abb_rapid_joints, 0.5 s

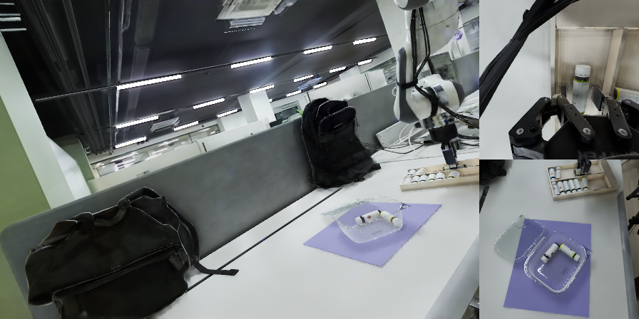R joints -42 46 -7 -106 13 151 -74, 408 -478 15, 0 0 -100, -26 97 0, 42. Camera 37 565 372, 87 -50 -5, -48 -80 -36
MoveAbsJ [-42.0,46.2,-6.9,-105.8,12.5,150.9,-73.9], vmax, fine, tool0;
g_MoveTo 42.2;

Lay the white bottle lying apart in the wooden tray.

MoveAbsJ [-41.3,40.6,-8.0,-108.3,11.7,147.7,-73.3], vmax, fine, tool0;
g_MoveTo 41.5;
